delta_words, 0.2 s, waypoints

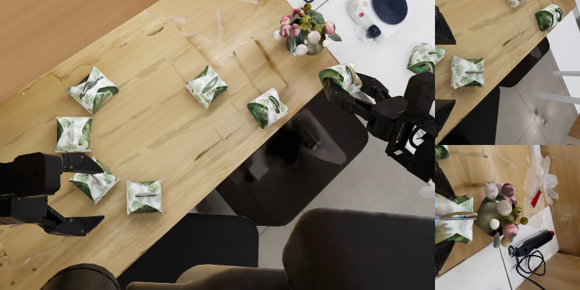R 480 718 296, -28 66 70, 93 0 37, 55. L -20 684 41, 67 74 4, 7 0 -100, 69. Camera 841, 26 95 19, 96 -27 0

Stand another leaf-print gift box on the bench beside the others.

R left 35 up 1 near 5 ccw 6 close 5 L right 0 tipaway 0 open 1
